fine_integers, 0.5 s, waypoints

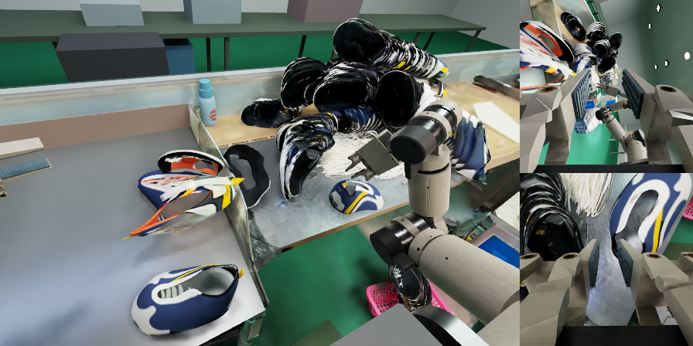R 506 -541 161, 45 -14 -88, -87 -28 -40, 19. L 539 129 375, 34 -93 -12, -18 -19 96, 33. Base. Head -26 45. Camera 164 -25 631, 63 -37 -69, -43 -90 9
50553,-54115,16073,-22893,17702,-6863,1930,53907,12893,37532,17110,908,4352,3335,0,0,0,-4501,7805

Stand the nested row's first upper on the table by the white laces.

done
